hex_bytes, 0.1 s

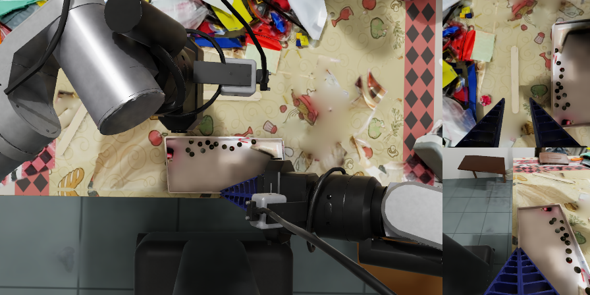R 26 687 -87, -85 52 1, 1 0 100, 2. L -9 658 68, 37 93 -2, -2 -1 -100, 40. Camera 715, 3 100 -2, 100 -3 0

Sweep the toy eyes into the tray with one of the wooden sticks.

7C5812824800800800FFF7C08127178008008009BE
